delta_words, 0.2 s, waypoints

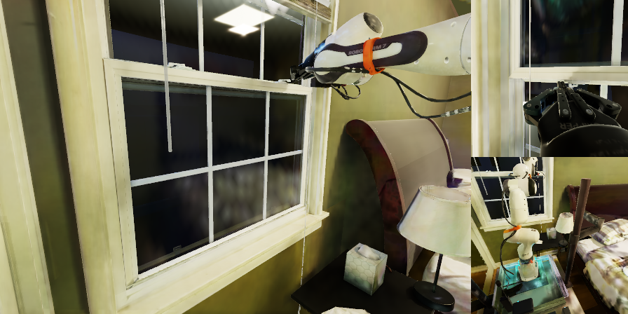R 226 -124 949, -40 32 86, -91 1 -42, 0. Camera 684, 0 20 98, 100 -1 0

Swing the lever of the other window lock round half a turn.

R left 20 down 4 near 33 tipleft 1
